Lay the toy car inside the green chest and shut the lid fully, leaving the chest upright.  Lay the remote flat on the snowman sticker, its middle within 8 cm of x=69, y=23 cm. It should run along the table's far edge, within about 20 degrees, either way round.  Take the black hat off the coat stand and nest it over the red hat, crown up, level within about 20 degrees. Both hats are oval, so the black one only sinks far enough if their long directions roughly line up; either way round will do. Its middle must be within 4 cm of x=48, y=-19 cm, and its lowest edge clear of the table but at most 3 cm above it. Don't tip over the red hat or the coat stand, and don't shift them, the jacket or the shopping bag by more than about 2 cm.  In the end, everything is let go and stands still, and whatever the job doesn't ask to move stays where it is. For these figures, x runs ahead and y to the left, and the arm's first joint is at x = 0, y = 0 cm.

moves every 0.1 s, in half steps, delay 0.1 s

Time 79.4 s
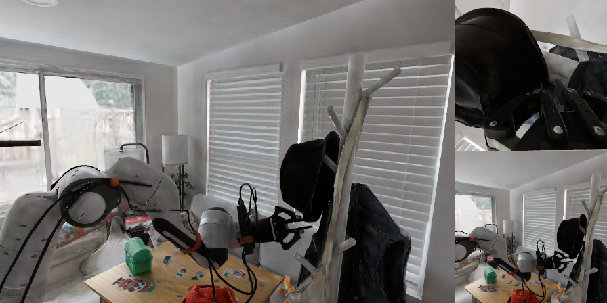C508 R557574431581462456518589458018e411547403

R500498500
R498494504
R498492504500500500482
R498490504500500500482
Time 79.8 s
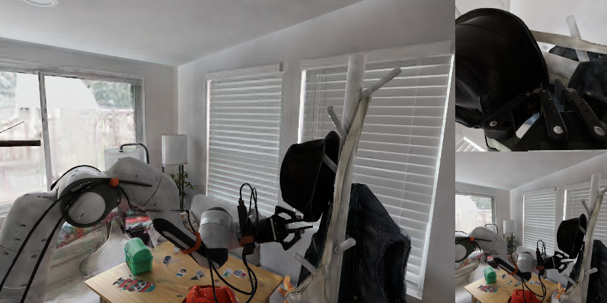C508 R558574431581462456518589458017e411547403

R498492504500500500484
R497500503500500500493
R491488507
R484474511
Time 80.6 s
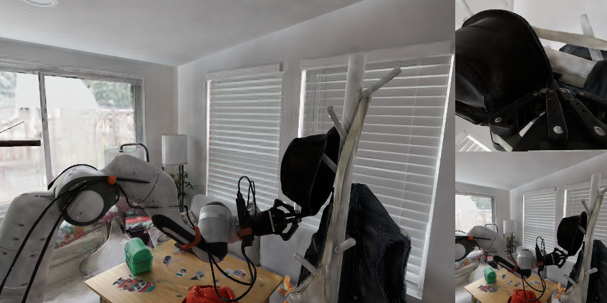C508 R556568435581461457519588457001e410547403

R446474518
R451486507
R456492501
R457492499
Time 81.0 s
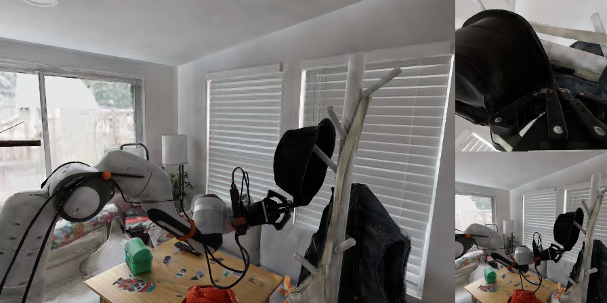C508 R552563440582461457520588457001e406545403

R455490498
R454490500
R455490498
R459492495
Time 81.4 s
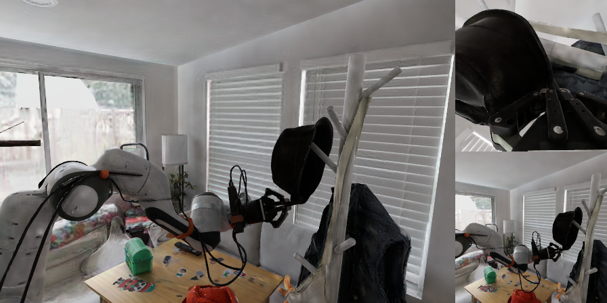C508 R550562442582462458519588457001e405545403

R463494490
R465496489
R468498488
R471498492
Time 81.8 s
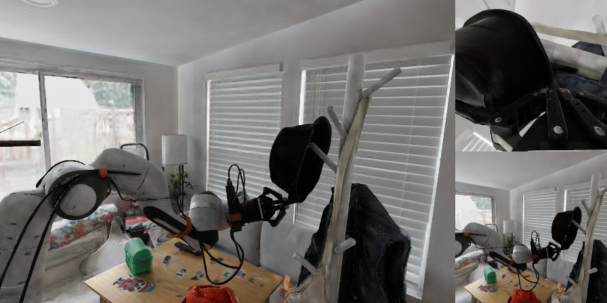C508 R548562442582462457519589457001e404544403

R478498495
R489498495
R497498497
hold
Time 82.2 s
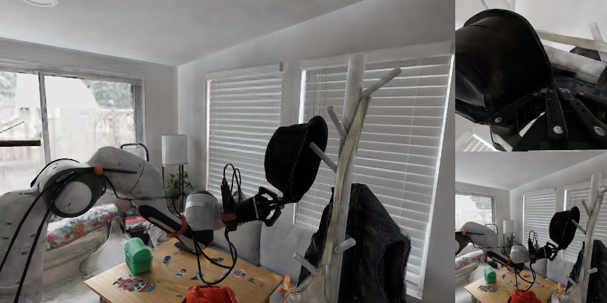C508 R545561441581462456518589458001e402543402

R504502500
R506502501
R506502501
R506502501
R506502501
R506502501
R506502501
R506502501
R481498518
R457496538
R435494554
R440494548
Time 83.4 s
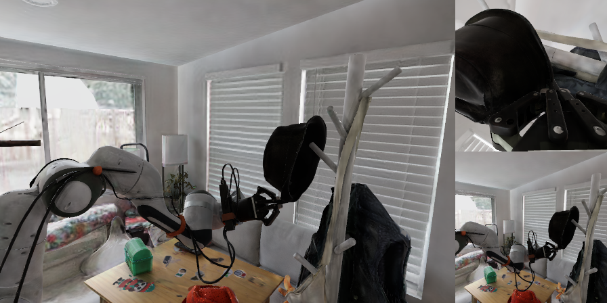C508 R543561443581462455518589458001e401543403

R429504539503500508498
R420512528509498515498
R409514524510498517498
R401524516516496524498
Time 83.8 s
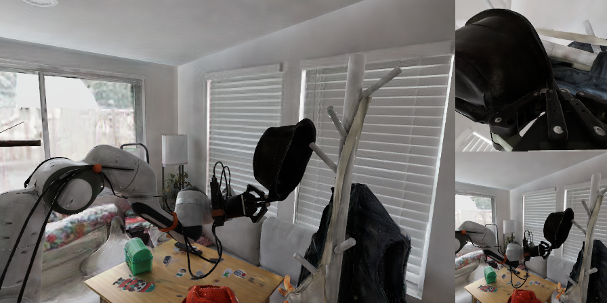C508 R534563450582467454514591461001e398542404

R402536505520496530498
R425530498517494525499
R427532492518494528499
R424540489521492531499
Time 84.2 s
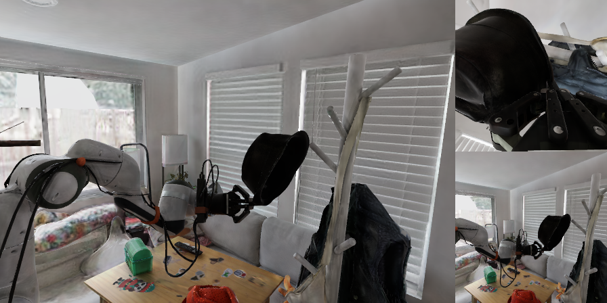C508 R523569452586483451502596470001e389539401

R438532493517494525499
R429534493519492526499
R424542495521492531499
R437534494516492524499
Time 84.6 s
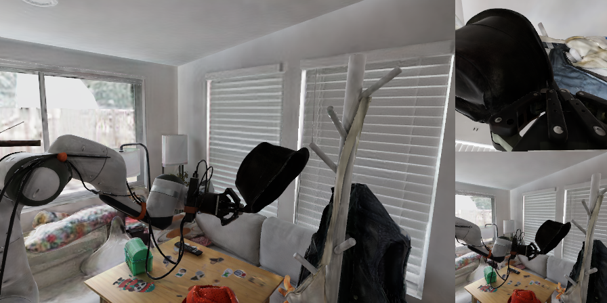C508 R515576451588502452488597481001e381537397

R431534494517492525499
R425540491522492529499
R439534491517494525499
R433534488519494526499
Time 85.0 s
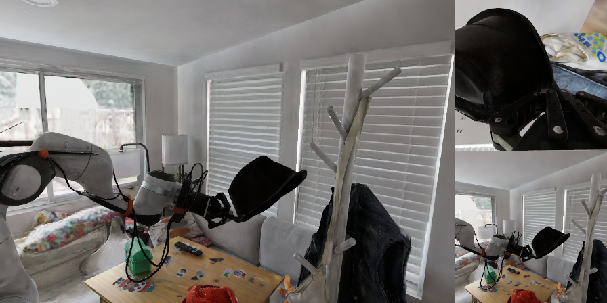C508 R506583451587520454474596491001e374536393

R429540489522492529499
R441534490517494525499
R435534489521492527499
R428542490524492530499
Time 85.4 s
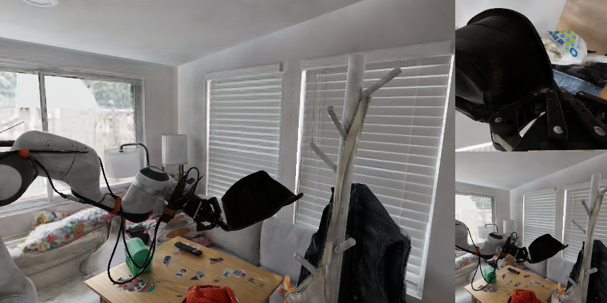C508 R497589451583537458460592501001e368536389

R440534491520494524499
R434536491522494525499
R430542491524492530499
R442534492518492523499
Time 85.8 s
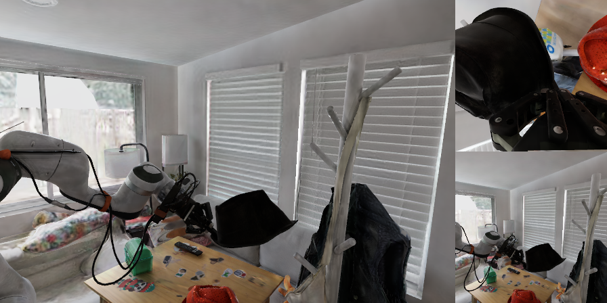C508 R489595451577553464447584510001e363537384

R437536490522492525499
R430542491525492528499
R440536493520492524499
R440534491520492524499
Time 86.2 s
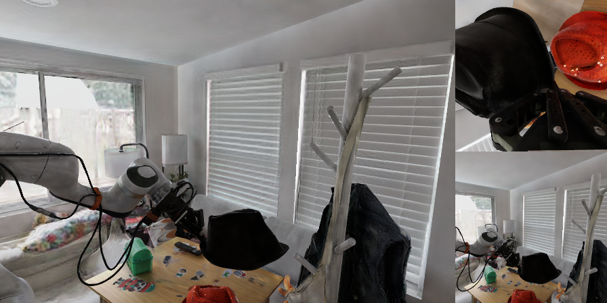C508 R480602450568567471435574518001e359537378

R441534494521494522499
R443534495521494522499
R457524494515494515499
R463520495514494513499
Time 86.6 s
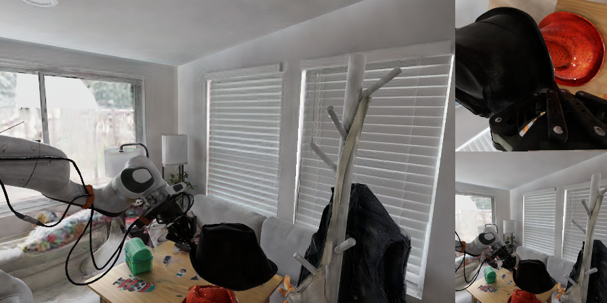C508 R472608450560577478426563524000e357539373

R467518496514494513499
R469518497512494512499
R470514498511494509499
R472512499511494509499
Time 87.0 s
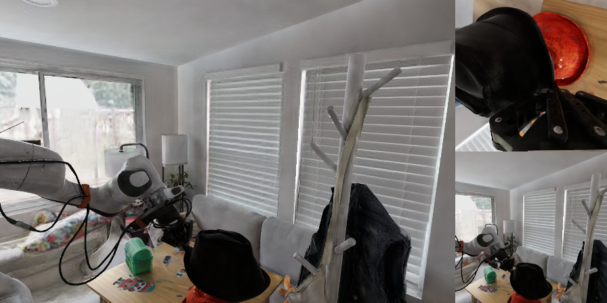C508 R468611449554582483422557526000e356539370

R474510500510494507499
R477510499510494507499
R477510499510496507499
R481508498508496506499
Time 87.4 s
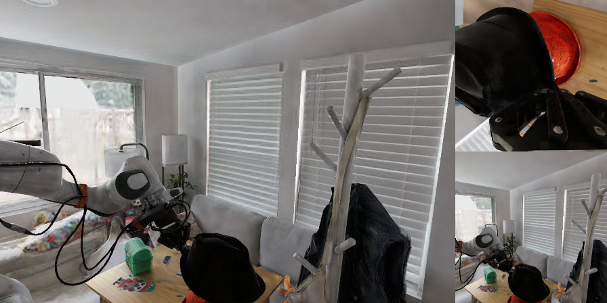C508 R465613449551585486419552528000e355540368

R486504498507496503499
R489500500506496501499
R492500499504496500499
R494498499504496500499
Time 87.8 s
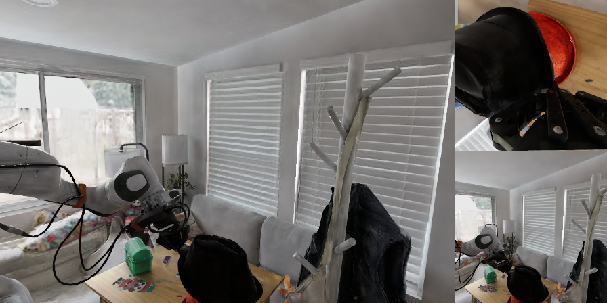C508 R464614449549586487418550529000e355540366

R494498499504496500499
R494498499
R496498500
hold
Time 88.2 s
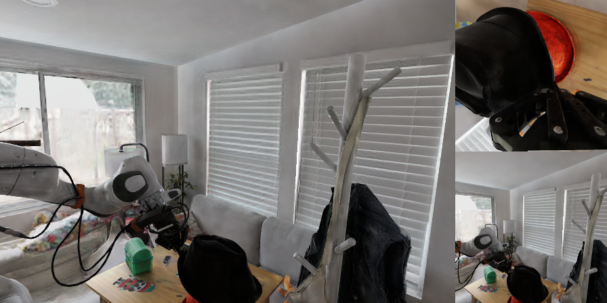C508 R464613449549587489418550528000e354541365

hold
hold
hold
hold
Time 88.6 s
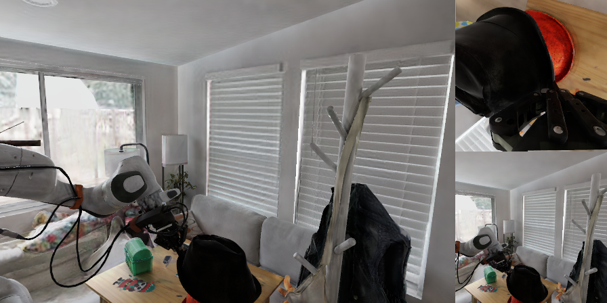C508 R463613449549586490418550528000e354541365

R503532503496500498499
R501560507495502498499
R502580510491502496499
R506592507492504494499
R510596507492504492499
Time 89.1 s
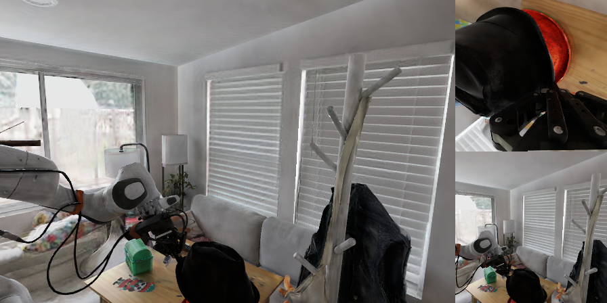C508 R462621450549587490417549526000e355540366

R512590503494506493499
R513586499494506493499
R513584499496504494499
R513570499496504494499
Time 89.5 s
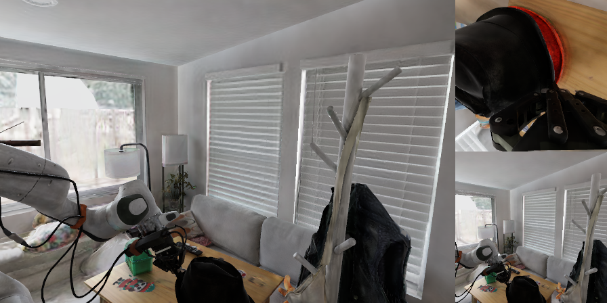C508 R461635451549586488418550526000e358539371

R513560499496504494499
R513542499498504495499
R513530499498504495499
R513518499498504495499
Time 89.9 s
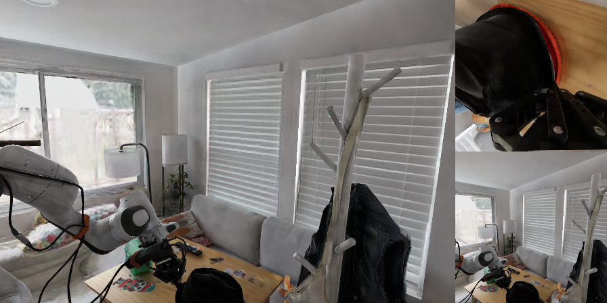C508 R462643451549586488418551526000e361537375

R512516498498504495499
R509514500498504495499
R509514500
R504516500499504497519
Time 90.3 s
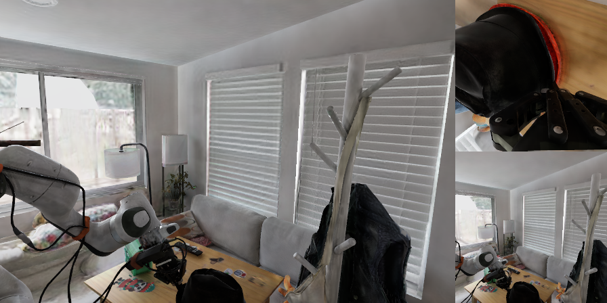C508 R462644451550586487418552526000e362537376

R499518502499504497519
R497516501499502497518
R500510500499502497509
R486474503
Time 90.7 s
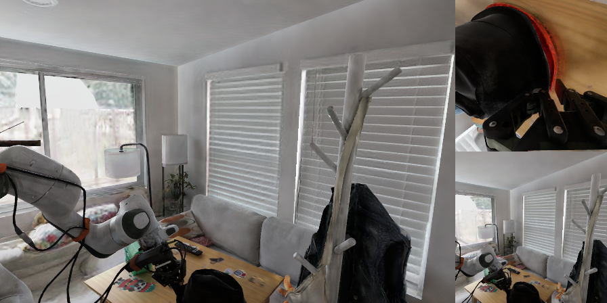C508 R461646451550586487418552526019e362537377

R471440507
R453402512497502497523
R440372513497502497523
R434356511496502498540
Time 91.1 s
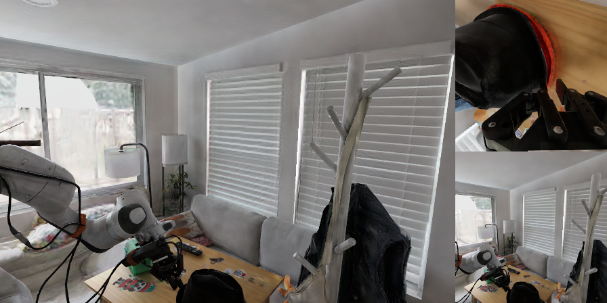C508 R458640453551585487419552527026e359538373

R433352508498500499539
R451394503497500501530
R470436498497500501522
R485474495495502502513
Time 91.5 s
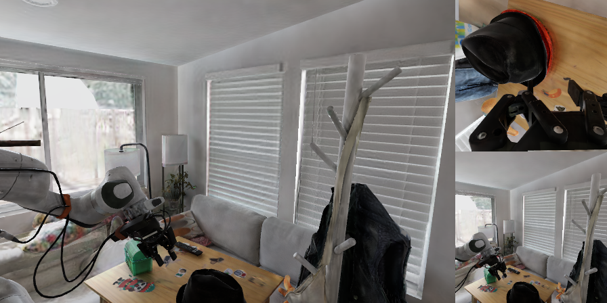C508 R450621455552584488420553527061e352542364

R492492494494502504500
R493496497494502504500
R494496499494502504500
R496494500
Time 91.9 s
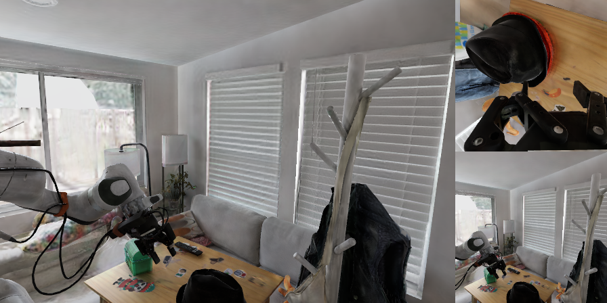C508 R449620454552584487420553527070e351542363

R498494504
R500498504
hold
hold
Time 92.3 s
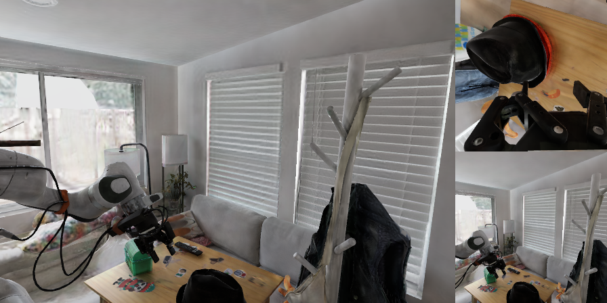C508 R448619455551585486420553527070e351542364

hold
hold
hold
hold
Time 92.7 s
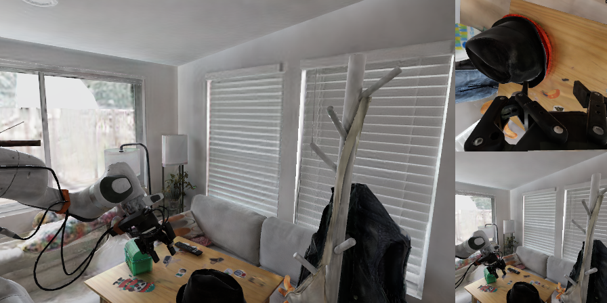C508 R449619455551585485419553526070e352542364

hold
hold
hold
hold
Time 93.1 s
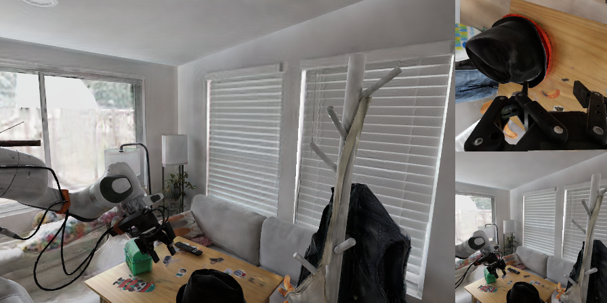C508 R449619455551585485419553526070e352542364

hold
hold
hold
hold
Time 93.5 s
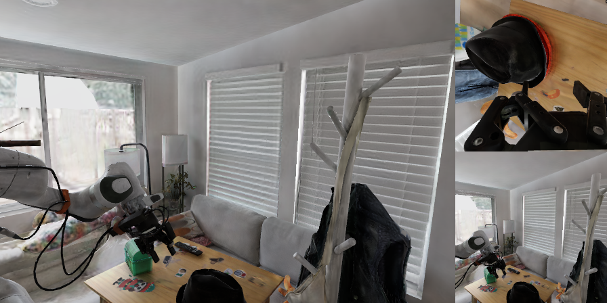C508 R449619455551585485419553526070e352542364

hold
hold
hold
hold
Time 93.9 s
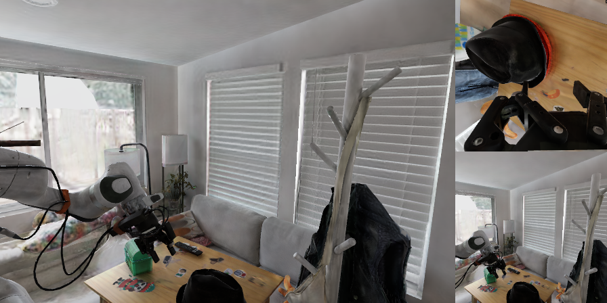C508 R449619455551585485419553526070e352542364

done
